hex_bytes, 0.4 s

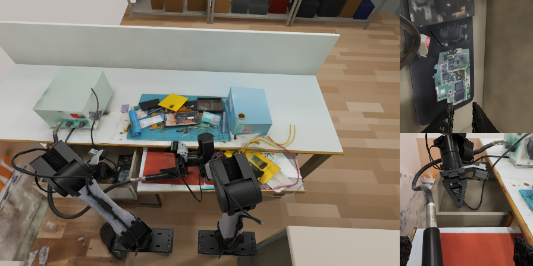R -122 767 359, -98 18 3, 4 2 100, 86. L -359 900 351, 61 78 18, 79 -61 -4, 18. Camera 874, 2 84 54, 100 -2 0

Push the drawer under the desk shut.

8008048008008008001346717CB410BD5A4698EED0
